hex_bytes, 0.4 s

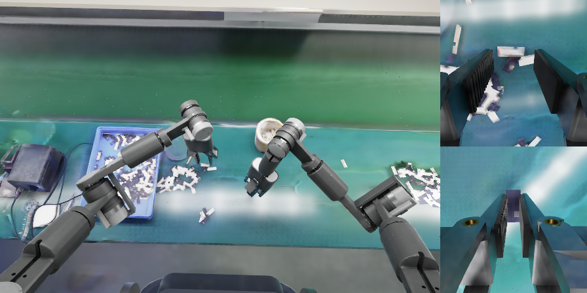R 117 1142 409, -12 99 0, -68 -8 73, 10. L -47 1148 528, 10 100 -1, 99 -10 -10, 40. Camera 1193, 1 89 45, 100 -1 0

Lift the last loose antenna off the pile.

7EE7E08698C774B779FFF80780085B8E57D37F9722
